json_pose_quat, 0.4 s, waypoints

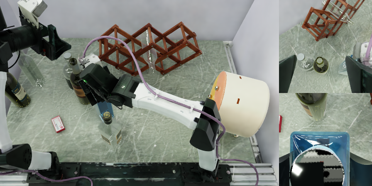R 258 124 228, 62 43 -65, 60 -80 4, 58. L 323 230 437, 72 -61 -33, -65 -76 1, 87. Camera -180 -4 949, 51 -3 -86, -1 -100 3
{"right": {"position": [0.258, 0.124, 0.228], "rotation": [0.116, -0.860, -0.293, -0.402], "gripper": 0.058}, "left": {"position": [0.323, 0.230, 0.437], "rotation": [0.203, 0.766, -0.278, 0.543], "gripper": 0.087}}

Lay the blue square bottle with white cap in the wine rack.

{"right": {"position": [0.260, 0.122, 0.237], "rotation": [0.135, -0.854, -0.294, -0.408], "gripper": 0.018}, "left": {"rotation": [0.203, 0.765, -0.279, 0.544]}}
